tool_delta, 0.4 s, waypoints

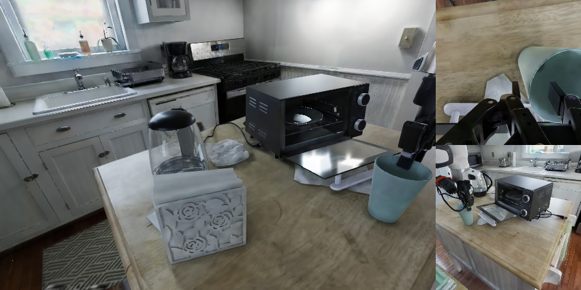R 383 262 367, -14 99 -7, -88 -16 -45, 38. Camera 390, -3 48 88, 100 6 0

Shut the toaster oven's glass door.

R482406450465492539490
